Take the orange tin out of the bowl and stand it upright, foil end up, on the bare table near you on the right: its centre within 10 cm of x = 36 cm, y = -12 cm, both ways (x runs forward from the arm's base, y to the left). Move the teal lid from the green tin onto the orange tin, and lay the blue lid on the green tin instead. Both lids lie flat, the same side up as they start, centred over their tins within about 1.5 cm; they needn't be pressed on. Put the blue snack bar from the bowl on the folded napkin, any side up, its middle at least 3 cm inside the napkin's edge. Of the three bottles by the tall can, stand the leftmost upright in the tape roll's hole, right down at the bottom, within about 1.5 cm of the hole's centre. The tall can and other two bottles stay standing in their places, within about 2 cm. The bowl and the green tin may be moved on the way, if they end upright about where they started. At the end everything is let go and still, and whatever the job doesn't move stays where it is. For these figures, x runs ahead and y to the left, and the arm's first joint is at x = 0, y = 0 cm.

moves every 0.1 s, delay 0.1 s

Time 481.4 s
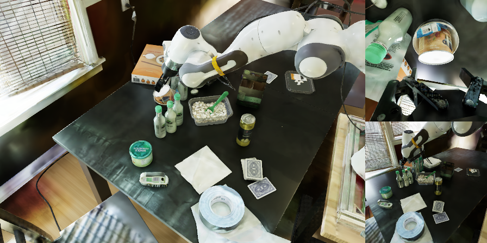C547 R477706498466590527456510411088e599612430

R500511502497500499500
R500511502497500499500
R500510503497500499500
R500510503497500499500
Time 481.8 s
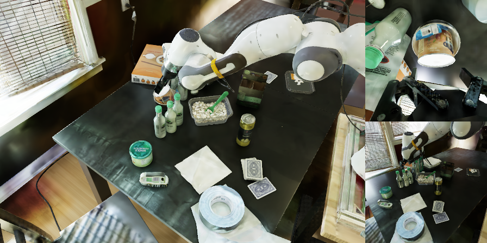C547 R476709499466590527456510411088e598615430

R500510503497500499500
R500510503497500499500
R500511502496500499500
R500510502496500499500
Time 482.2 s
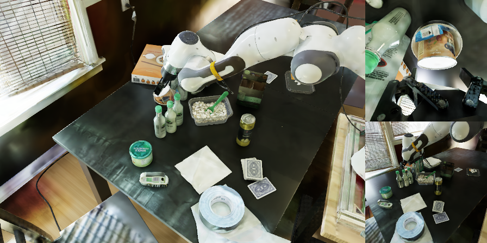C547 R476711499466590528456510411088e598618431

R501510502496500499500
R500510502496500499500
R501511502496500499500
R500511502496500499500
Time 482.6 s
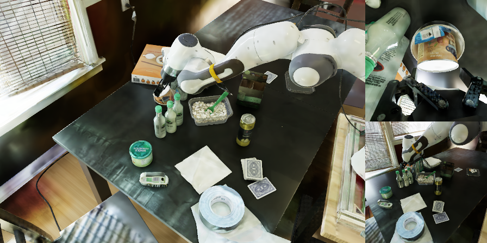C547 R475714500466590528456511411088e598621431

R501511502496500499500
R500511502496500499500
R500511502496500499500
R500511502496501499500
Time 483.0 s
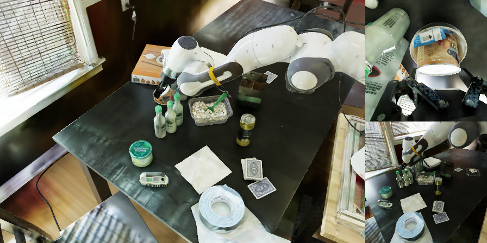C547 R475717500466590528456511411088e597624432

R500511502496501499500
R500510502496501499500
R501507502496501499500
R501505502496501500500
